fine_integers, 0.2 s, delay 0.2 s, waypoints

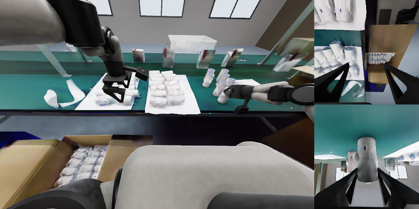R 465 -358 84, 81 1 -59, 2 100 5, 48. L 355 200 153, 3 1 -100, -100 1 -3, 89. Base. Camera 62 61 390, 69 -1 -72, 0 -100 2
46540,-35804,8368,450,22017,412,4808,35458,19981,15349,-21931,22054,-162,8916,0,0,0

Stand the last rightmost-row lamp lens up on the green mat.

46468,-35514,8243,453,22007,465,498,35444,19978,15309,-21988,22079,-235,8916,27,1,1
